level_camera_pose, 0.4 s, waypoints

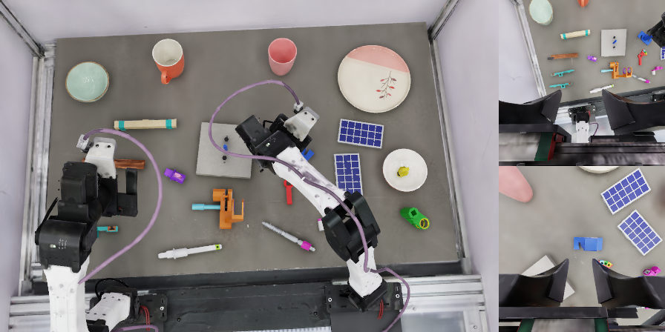R 95 1344 422, 43 73 53, 74 5 -67, 48. L -291 1092 239, 7 78 63, 99 -1 -10, 86. Camera 1441, 0 97 26, 100 0 0
R524836356543573553574505433048 L427773310507578563599499490086

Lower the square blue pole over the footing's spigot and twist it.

R527838355548570552574499433048
